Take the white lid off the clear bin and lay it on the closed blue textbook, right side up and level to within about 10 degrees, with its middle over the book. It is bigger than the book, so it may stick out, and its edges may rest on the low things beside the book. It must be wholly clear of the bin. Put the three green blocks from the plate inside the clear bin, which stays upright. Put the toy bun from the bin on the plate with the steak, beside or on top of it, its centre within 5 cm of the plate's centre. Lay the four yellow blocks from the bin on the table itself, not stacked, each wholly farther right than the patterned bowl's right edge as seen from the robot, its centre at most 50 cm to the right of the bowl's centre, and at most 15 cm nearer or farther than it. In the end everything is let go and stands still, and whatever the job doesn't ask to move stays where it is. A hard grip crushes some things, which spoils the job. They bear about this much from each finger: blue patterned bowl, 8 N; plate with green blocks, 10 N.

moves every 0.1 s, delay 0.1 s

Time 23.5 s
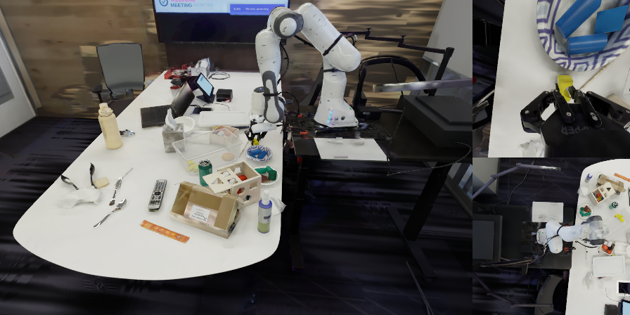C533 R525703601496599513405500470030e549538581

R501501500500500500518
R500501500500500500511
hold
hold
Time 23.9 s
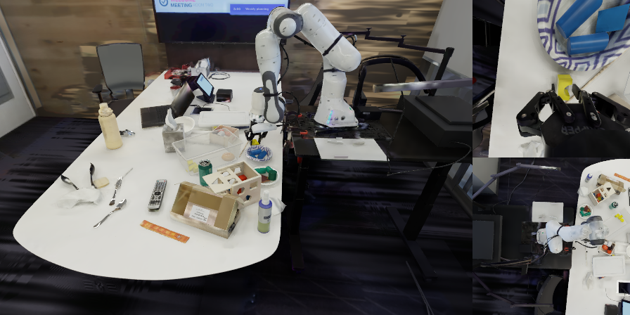C533 R525704601497599513405500470048e548538581

hold
R502489500
R504479500
R506456498
R508434497
R499415490499499500500
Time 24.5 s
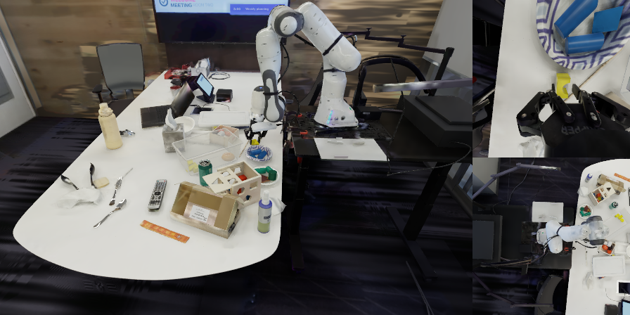C533 R524700601495599513405499470047e551534581

R490404482497498500500
R472408470495497501500
R460418461493496501500
R450436457492495501500
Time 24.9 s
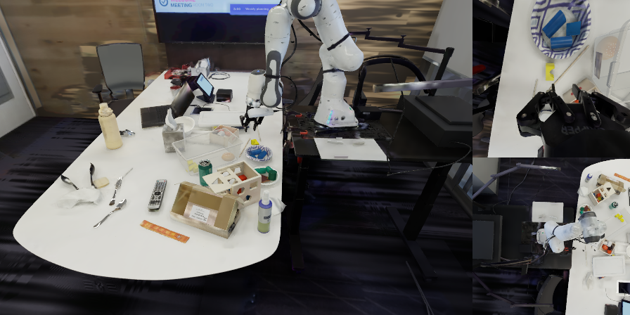C533 R515678598492599512406496467047e565517577

R442453456491495501500
R435471457491494502500
R430484458492494502500
R428498457491493502500
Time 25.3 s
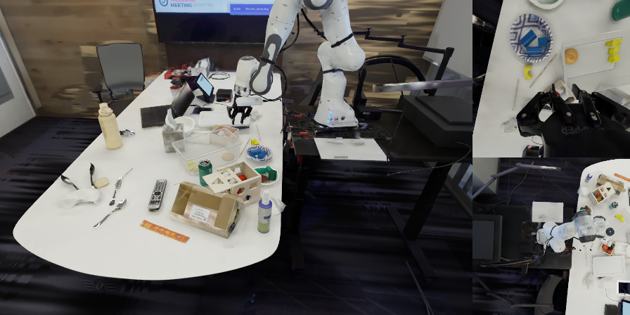C533 R496663585486599503408488462047e573510576

R426508457491493502500
R425521458491493502500
R425530458491493502500
R426539458491493502500
